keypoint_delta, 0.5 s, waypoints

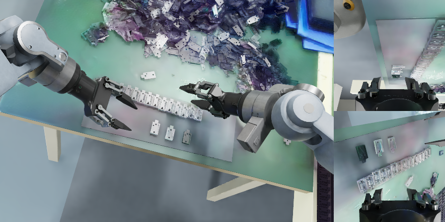R 264 809 366, -48 77 42, -71 -62 32, 53. L 121 800 291, 80 57 -19, 22 1 97, 54. Camera 864, 23 90 36, 97 -25 0

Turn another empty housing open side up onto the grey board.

R388506541597484552550562472 L408471516500500507500501498
